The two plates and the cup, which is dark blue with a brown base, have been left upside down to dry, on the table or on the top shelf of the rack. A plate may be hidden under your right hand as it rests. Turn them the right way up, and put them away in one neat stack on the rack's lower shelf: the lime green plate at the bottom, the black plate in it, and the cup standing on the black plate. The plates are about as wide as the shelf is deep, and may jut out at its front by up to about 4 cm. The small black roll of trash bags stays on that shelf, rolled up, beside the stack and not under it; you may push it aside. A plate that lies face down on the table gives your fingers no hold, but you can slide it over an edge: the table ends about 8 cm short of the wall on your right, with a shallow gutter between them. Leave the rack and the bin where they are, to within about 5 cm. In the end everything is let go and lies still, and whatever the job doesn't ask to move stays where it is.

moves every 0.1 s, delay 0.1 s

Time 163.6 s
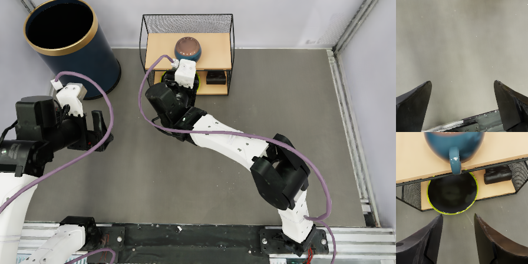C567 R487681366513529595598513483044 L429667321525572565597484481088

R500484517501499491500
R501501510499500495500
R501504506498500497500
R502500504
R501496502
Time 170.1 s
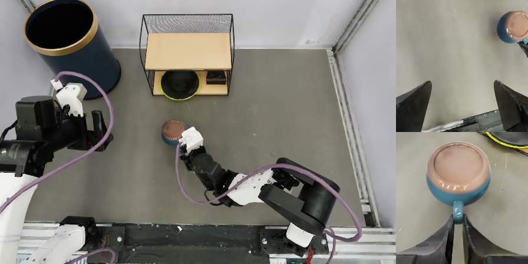C567 R486709328447526581584500555012 L429667321525572565597484481088

hold
R502502501
R501503501
R501503500
R501503500
R501503500
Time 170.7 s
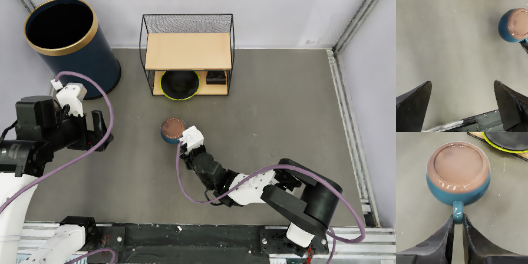C567 R486707328447524581584500554012 L429667321525572565597484481088

R500503500
R500503500
R500503500
R500503500
R500503499
R499502499
hold
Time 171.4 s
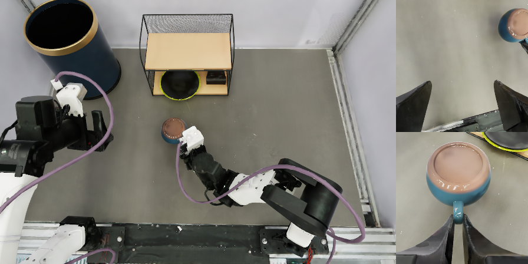C567 R486707328448525581584500554012 L429667321525572565597484481088

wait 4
R498499502501500502490
R497499503502500503490
R496505503503500504490
R495511502503500505490
R497519501502500503490
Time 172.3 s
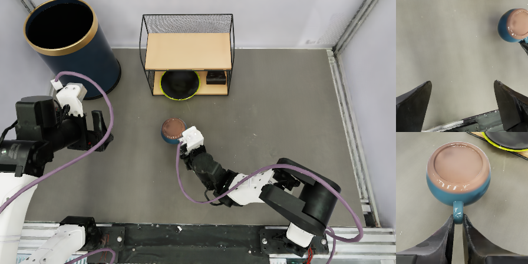C567 R485708329447524581584500554012 L429667321525572565597484481088

R499522500
R501519499501500501490
R502518499
R504514498500500501490
R504512498
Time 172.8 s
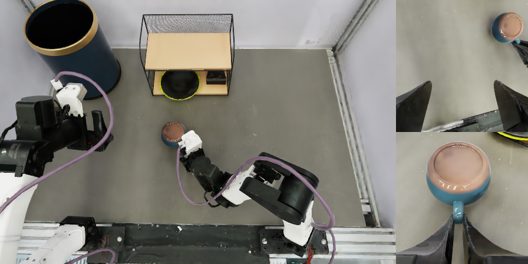C567 R485716329448525581584500554012 L429667321525572565597484481088

R504509497500500500507
R504508496
R504507496500499500524
R505507497500499500523
R507510495499500498525 L500501501499498499500
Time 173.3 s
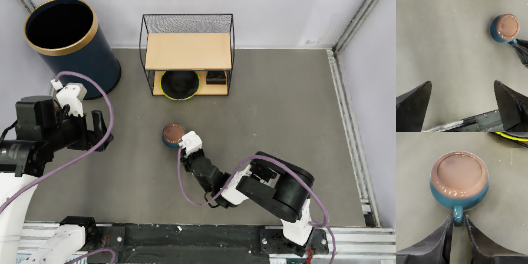C567 R484715330447522582584501554025 L429667321525572565597484481088

R510515491497500496508 L500501501498495499500
R516517484496500494505 L507504505495492496500
R521514478496500494500 L514507509491488494500
R523507471494499498500 L526511514487487492500
R519496467494497502500 L533510518485486491500
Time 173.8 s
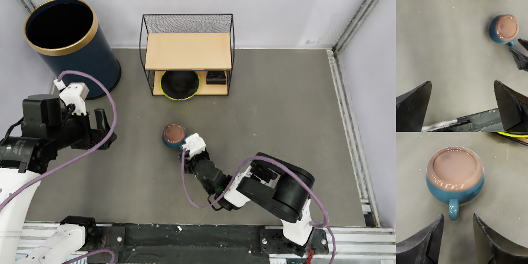C567 R487717327448523582585500553041 L432670322524575562597480487088

R516484470489495514500 L537510519484485492500
R515481474483494523500 L537510518484484492500
R517481480475492532500 L536511517484484494500
R518481484470491538500 L534513515482483495500
R519483487466490540500 L534515514482483497500
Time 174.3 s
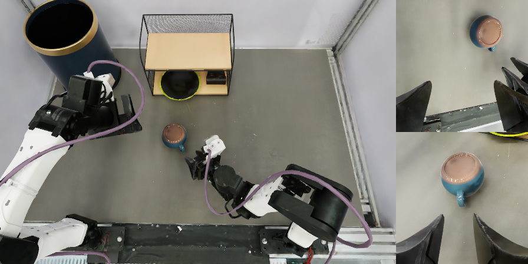C567 R494706321441516579580528554041 L448676329524585547595470504088

R517483485464488541500 L533517513481483498500
R514480485463487541500 L532519511481483500500
R514477485462486542500 L530520510481482502500
R513475487461485541500 L529522509481482504500
R514476488460484541500 L528523508482482505500
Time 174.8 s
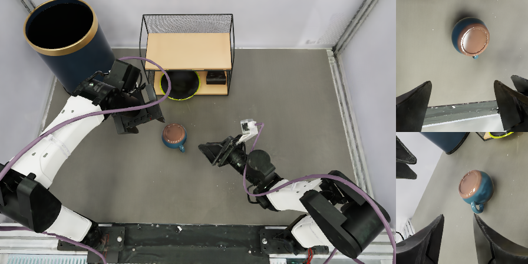C567 R504694324433507574549579537041 L462684336520593531592472526088

R512476491460484539500 L525527508483482506500
R511474494460485538500 L522529507483482508500
R508474499465486532505 L518532505485483509500
R506475504469488527505 L514533504486485509500
R503481505480492517500 L507528500489490508500
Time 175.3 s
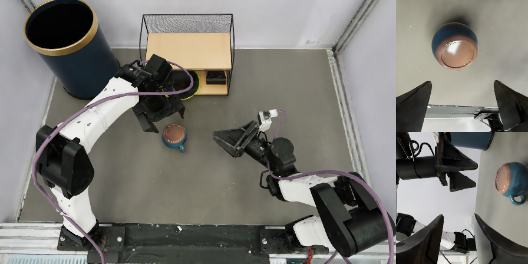C567 R511682327426501567504600504043 L475696342511598516587483546088

R501490504489495508500 L502521499492494507500
R499500500493496503500 L498510497495496506500
R499505499494496500500 L496502496497498505500
R499506498494496499500 L496499495497499504500
R498507498495496499500 L495499494497499504500
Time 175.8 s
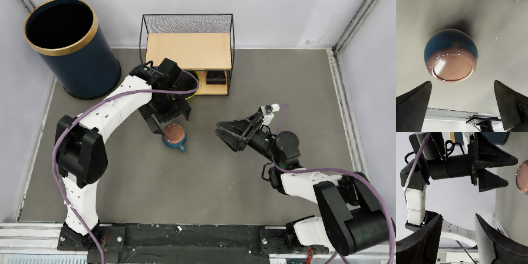C567 R512676329424497565493600497045 L477704344507599510585489552088

R498508497495497499500 L495499494497499504500
R498508497495497499500 L495500494497499504500
R498508498495497499500 L496501494498499504500
R499507498496498499500 L497501496498500503500
R499505499497499499500 L498501497
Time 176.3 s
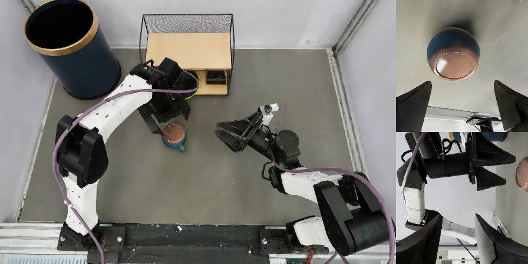C567 R512677329423498564493600494045 L477703343504600509584492553088

R500503500
hold
hold
hold
hold
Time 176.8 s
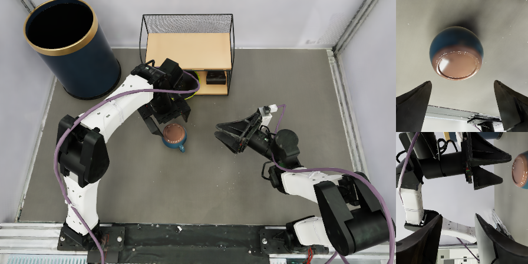C567 R511679328422501563494599491045 L476703342503600507584494553088

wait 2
L500502501
L500505500
L499512498498500501500
L498518497496500502500
L498525496495500503500
L498529495494500503500
L498528496494500503500
L498525496495500503500
L498520497496500502500
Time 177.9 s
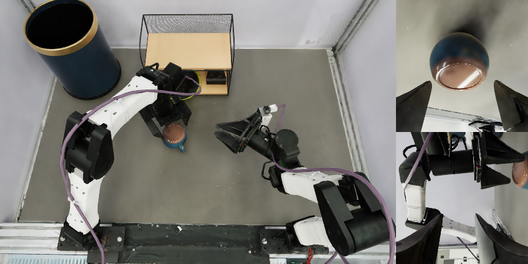C567 R511678328422501563494599491045 L476710342499600502585499553088

L499514498
L499509498
L499507498
L499506498
L499506498
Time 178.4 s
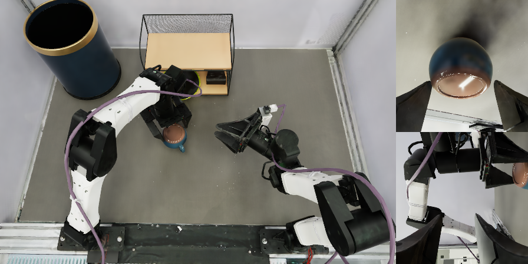C567 R511678328422501563494599491045 L476713341498600500585502553088

L498507497499500500481
L498507497499500500481
L498507497499500500486
L499506498499500500491
L499506498499500500491
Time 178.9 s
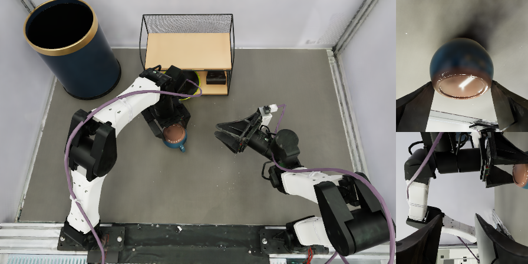C567 R511678328422500563494599491045 L476713341498600500585502553078

L499506498499500500491
L499506498
L499506498
L499506498
L499506498
L499506498499500500514
L499506498
L499506498
L500502499499500500495
L500501500500500500494
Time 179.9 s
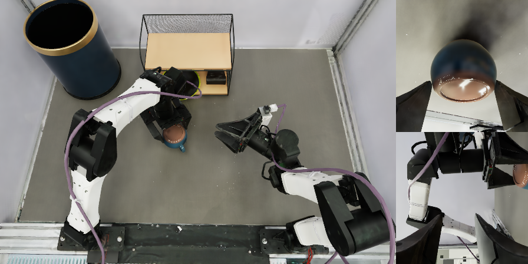C567 R511678328422500563494599492045 L475714341498600499585502553087

L500501499499500500495
hold
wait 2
L500497499500500500506
L500494500501500499506
L500486500502500498505
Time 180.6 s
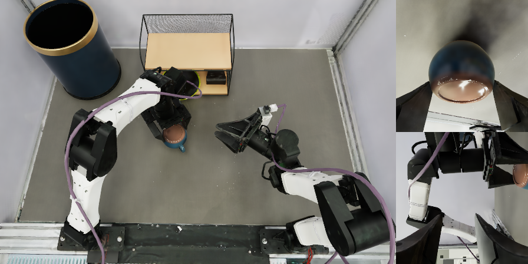C567 R511678328422500563494599492045 L476715341498600500585502553085

L500478500504500497500
L501475500505500497500
L501472500506500496500
L501473500505500496500
L500475500505500497500
L501479500504500497500
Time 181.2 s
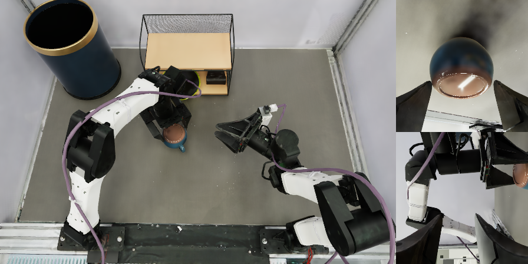C567 R511678328422500563494599492045 L476712341499600501585500553087

L501481499504500498500
L500482500503500498500
L500482500503500498500
L500483500503500498500
L500487499
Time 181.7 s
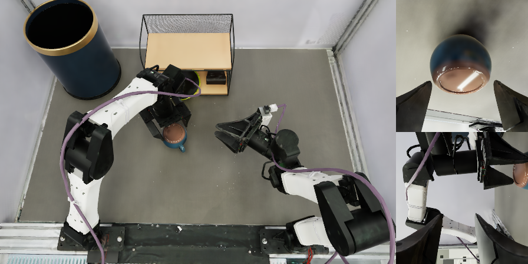C567 R511678328422500563494599492045 L476710341500600503585498553087

L500494499
hold
L500504499
L500505499
L500505500
L500505500
L500504500
L500504500
L500504500
L500504500
L500504500
L500504500
L500504500
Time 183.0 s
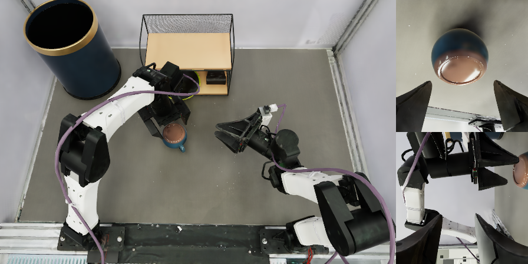C567 R511678328422500563494599492045 L476706341502600505585496553087

L500502500
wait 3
L500502500
L501505500499500500500
L501511500498500501500
L501516500496500502500
L501518500496500502500
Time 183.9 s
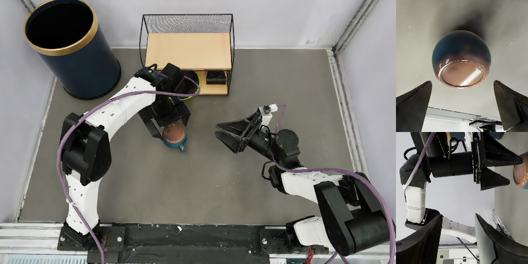C567 R511678328422500563494599492045 L475709341500600503585498553087

L501516501497500502500
L502508503
L502502504
L502500504
L502500504
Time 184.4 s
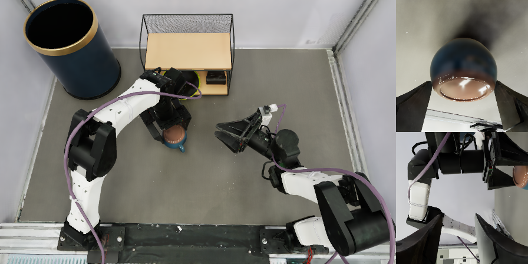C567 R511678328422500563494599492045 L475714340498600498585502553087

L501500504
L501500504
L501500503501500500481
L501500503501500500481
L501500503501500500486
L501500503501500500488
L500500502500500501488
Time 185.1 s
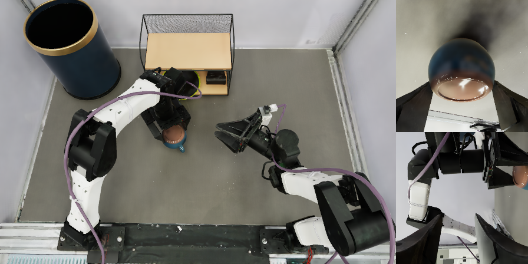C567 R511678328422500563494599492045 L476714340499600499585502553082

L500500502500500501488
L500500502
L500500502
hold
hold
hold
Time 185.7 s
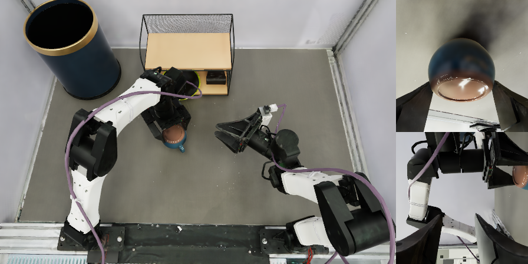C567 R511678328422500563494599492045 L476714341498600498585502553082

L500497501
L500494500
L506485505504500495490
L512477511508499489490
L518464517516498479490
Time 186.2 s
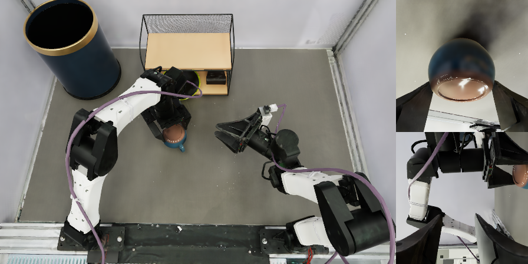C567 R511678328422500563494599492045 L476714341498600499585502553082

L522452522523497469490
L522439520529497461490
L520429521532496456490
L519424521534495455490
L519423519535496455490
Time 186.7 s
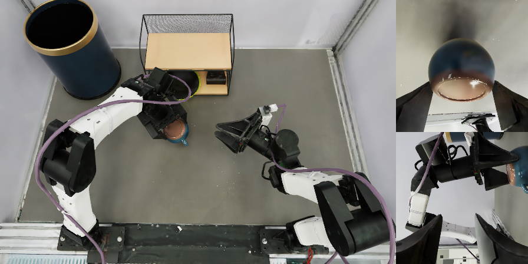C567 R511678328422500563494599492045 L477706343523596518579470554082

L520423517536496456490
L519422516537497456490
L518417516539497455490
L517410516542497455490
L516405515545498455490
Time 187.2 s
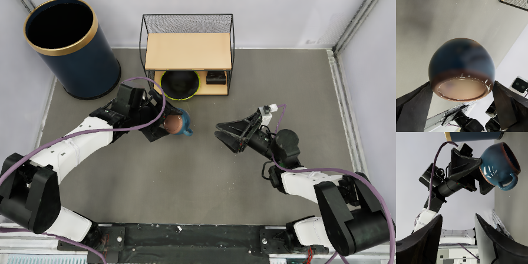C567 R511678328422500563494599492045 L477694343552571547553430547082

L515400511547498456490
L514408508545499459490
L513416503543499462490
L514441498532501472490
L514465495522502481490
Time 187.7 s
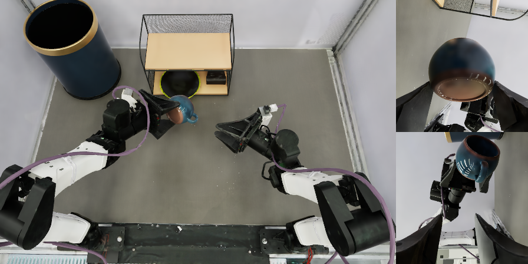C567 R511678328422500563494599492045 L479684346565533568521405525082

L511472495516503487490
L507471495514503490490
L504462498515502490490
L503458498516502491490
L503461498515502491490
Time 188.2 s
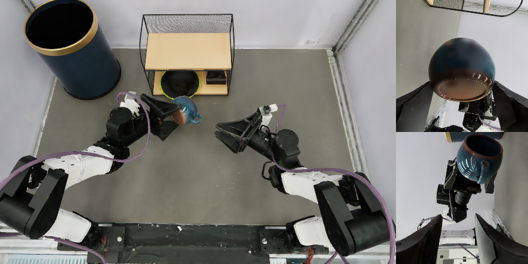C567 R511678328422500563494599492045 L482686345567526569515403521082

L503463497514502492490
L503464497514502492490
L503467497512502493490
L503469497511502494490
L502474498509502495490
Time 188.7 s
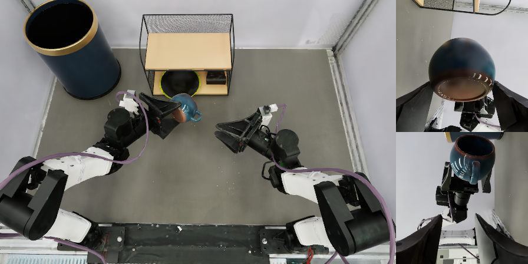C567 R511678328422500563494599492045 L482682345568519571511402515082

L502482499507502497490
L501492500504501499490
hold
L499503502
L499504502
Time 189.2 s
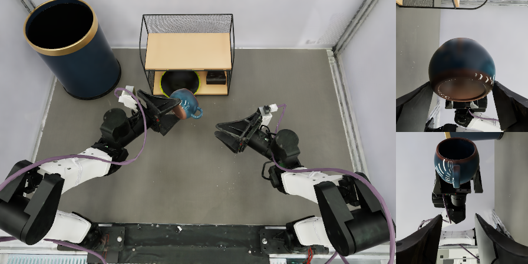C567 R511678328422500563494599492045 L483675345570511570507401508082

L499504502
R498501504 L499504502
R496500507500501500500 L499504502
R490500514 L499503502
R483501519 L500503501
R479503524498502499494 L500503501
R475503524498501499494 L500503501
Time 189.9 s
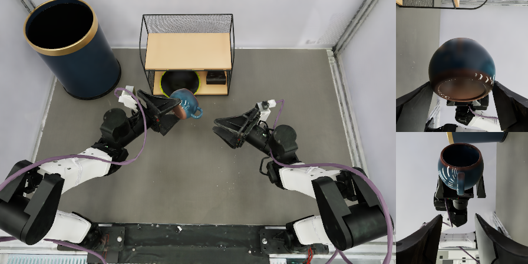C567 R509676332422499563493600494045 L483675345570511570507401507082

R476504522498501499494 L500503501
R477508521497501498500 L500503501
R481512516496501498500 L500503501
R483512513496501498500 L500503501
R488511509497501498500 L500503501
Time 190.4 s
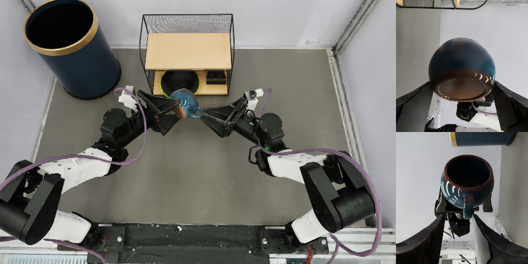C567 R501674339421497562492600496039 L483675345570511570508401507082

R491511506497501498500 L500502501
R495510504497501498500 L500502501
R496510503497501498500
R495510503497501498461
R495509504497501498461
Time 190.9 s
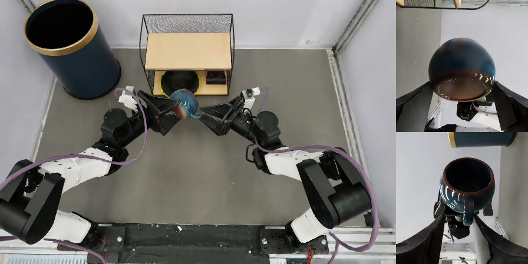C567 R499675340421498562493600494032 L483676345570511570508401508082

R496504503499501500475
R497499502501500501489 L500503499
R498499501501500501489 L501503499
R498498501501500501489 L501503499
R498498501 L501501498
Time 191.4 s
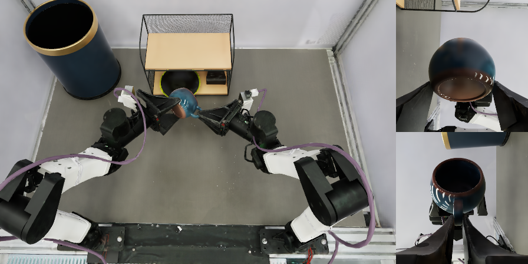C567 R499678341422501562494599491012 L482676345569511571507401508082

R499497501 L502501498
R499497500 L502501498
R499496500 L502500498
R499496500 L502500498
R499497500 L502500498
R500497500 L502500498
R500497500 L502500498
R500497500 L502500498
R500497500 L502500498
R500497500 L502500497500501500514
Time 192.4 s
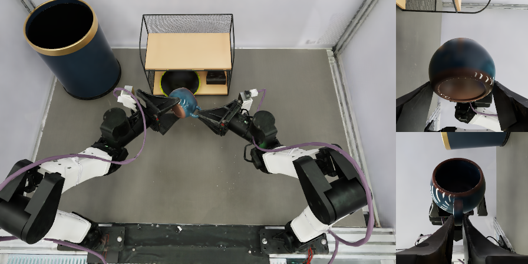C567 R498678341422501562494599491012 L482676346569511572508401508082

R500497500 L502501497
R500497500 L502502496499502500507
R501496500 L497502498
R502496501 L485504493497498500500
R502497500 L476505484496498501500
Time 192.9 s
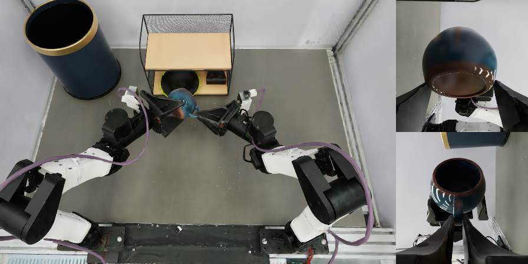C567 R498678341422501562495600492012 L485676343573511567509401507087

R503499501503500498490 L463507469494499501500
R503500501505501496490 L452510458493499502500
R504506505514504487490 L448512453491498501500
R504511509521506480490 L449515452490499501500
R504516515528513471490 L453515457491498501500
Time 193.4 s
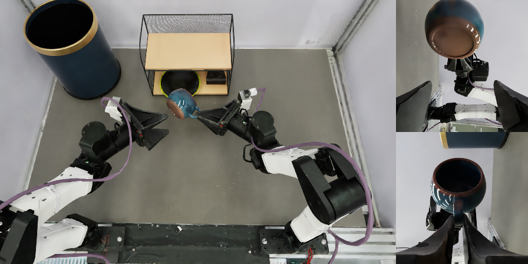C567 R498679341422500563500600499012 L472672329575510565508401506087

R504520520531520465490 L454515462492496501500
R501522519531524462490 L464514476494494501500
R499521515530525460490 L474514487495493500500
R499519513528525458490 L485517498493494500500
R501519513526526456490 L489522505491494500500
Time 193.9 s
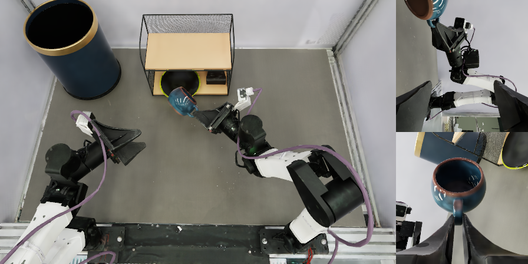C567 R496686346436503577540587529012 L459666317574505567507400499087

R502519514523525455490 L490522507492493500500
R501519514521525454490 L491520507493493500500
R501522515518524452490 L491519506493494500500
R502526513514524450490 L491519506493494500500
R502527511510522451490 L491519506493494500500
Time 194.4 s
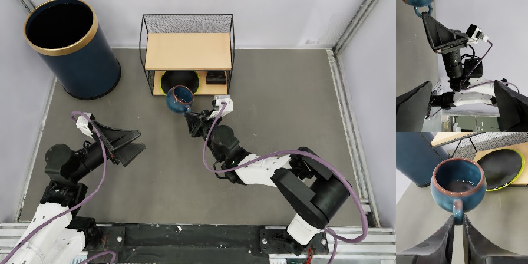C567 R490690349458505591582546535012 L458667317574506567507400501087

R502526511508522452490 L492519507493493500500
R499524511504520462490 L493516506494494500500
R496524511501519470490 L495510505496495500500
R495522513498515482490 L496504504498496499500
R494520514497511490490 L497501503
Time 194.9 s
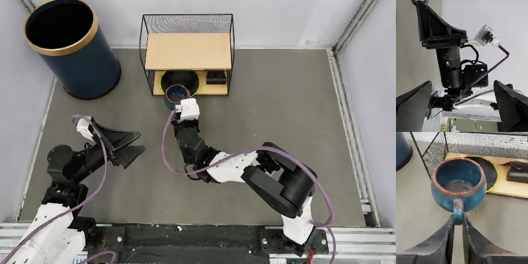C567 R484696354480509598598505520012 L457671318572510569508400506087

R499516512497506494490
R502514509497504495490 L500498500
R505512504497502495490 L501497500
R505511502497502495490 L501497499
R506510500497502495490 L501497499
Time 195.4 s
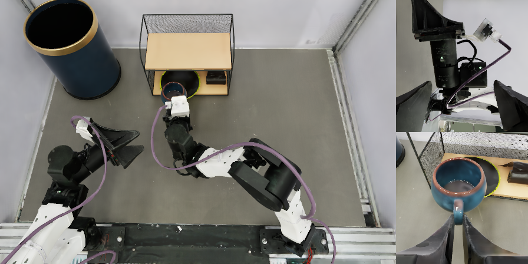C567 R480698357485509598599503515012 L456672318570511571507401508087

R506510500497502495490 L501497499
R506511500497502495490 L501498499
R506511500497502495490 L501498500
R506510500498502496490 L501498500
R505507500498501497490
R504504500
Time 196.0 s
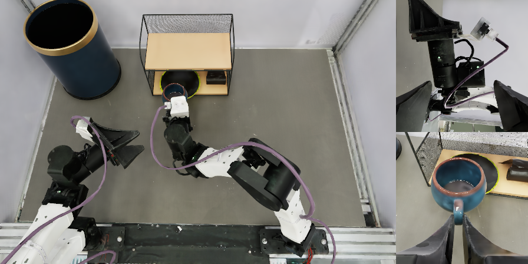C567 R481700357486511598599500514012 L456672318570510571507401508087

R503501500
R502500501
hold
hold
hold
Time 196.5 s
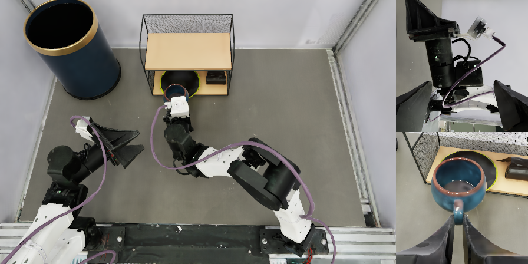C567 R482701357486512598599499514012 L456672318570510571507400507087

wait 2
R500501504500500499490
R499503510499501498490
R498503525498502498490
R496504539498504498490
R496505549498505499490
R495507553499505500490
R494513547499504501490
